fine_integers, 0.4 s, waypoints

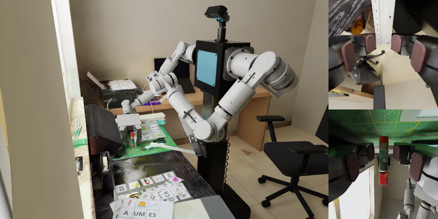R 503 -96 29, 10 96 -28, -99 11 2, 51. L 181 198 49, -31 25 -92, -61 -79 -1, 29. Camera 752 1148 711, -32 -88 -34, -94 34 0
50335,-9582,2916,-13137,14884,10151,5060,18093,19759,4934,-27879,9475,5812,2949

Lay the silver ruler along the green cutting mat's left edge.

50002,-12967,4013,-13169,14889,10114,5032,20477,12237,8954,-30189,5215,4370,2936
